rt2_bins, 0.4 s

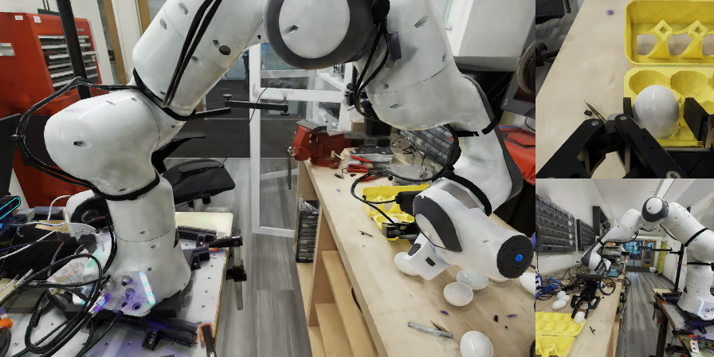R 583 154 45, -5 88 -47, 100 6 0, 51. Camera 207 -469 497, 4 89 -44, 100 -4 2

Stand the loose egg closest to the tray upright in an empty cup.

0 127 123 136 128 128 128 84
